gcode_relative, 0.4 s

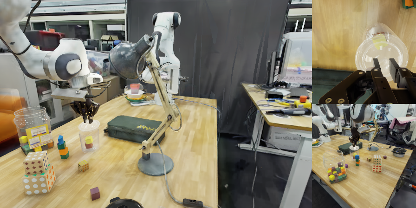R 662 158 155, 15 5 -99, -27 96 1, 20. Camera 145 -471 479, 83 46 -31, 49 -87 2

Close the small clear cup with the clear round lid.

G91 G1 X-0.3 Y-0.1 Z-11.6 A0.0 B0.0 C0.0 S0.3
